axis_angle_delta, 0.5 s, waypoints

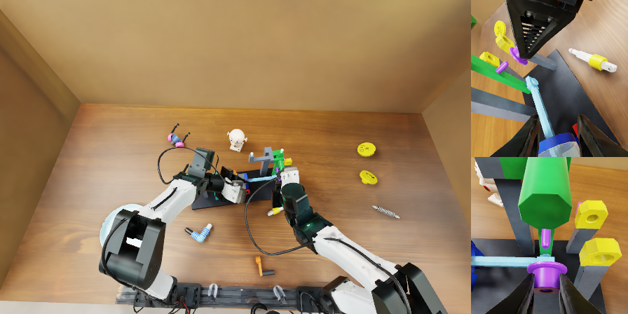R 347 -106 125, 83 14 -54, 16 -99 -1, 21. L 325 15 131, 10 -86 -49, -80 22 -56, 31. Camera 12 40 895, 49 1 -87, 3 -100 0

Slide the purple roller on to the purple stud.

right position: 0.4 0.2 0.2; rotation: 0.34 -0.84 0.42 0.7; gripper: 0.9
left position: 0.0 0.0 0.0; gripper: 3.1
